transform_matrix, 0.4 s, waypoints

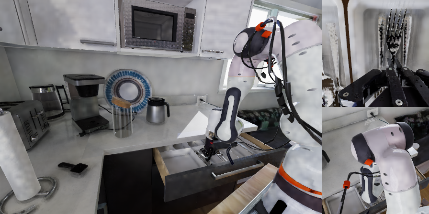R 384 -84 -131, 1 0 -100, 20 98 1, 8. Camera -39 530 437, 82 -48 -32, -49 -87 4
matrix: -0.980 0.196 0.012 0.384 0.196 0.981 0.003 -0.084 -0.011 0.005 -1.000 -0.131; gripper: 0.008

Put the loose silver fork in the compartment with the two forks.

matrix: -0.980 0.196 0.025 0.389 0.196 0.981 -0.003 -0.084 -0.026 0.002 -1.000 -0.137; gripper: 0.024
